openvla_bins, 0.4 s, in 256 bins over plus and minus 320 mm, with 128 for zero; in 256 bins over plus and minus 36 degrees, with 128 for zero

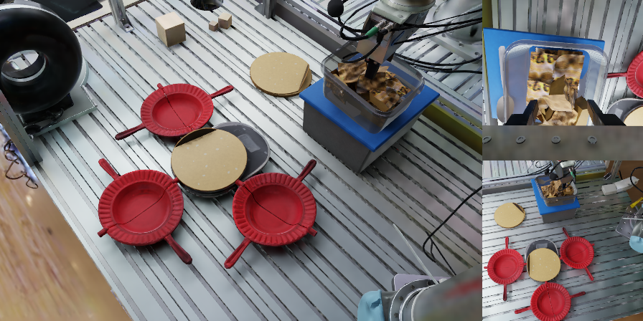R 254 -175 751, -2 58 81, -67 59 -45, 60. Camera 729, 2 -59 -81

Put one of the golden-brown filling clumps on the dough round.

128 129 129 128 128 128 146
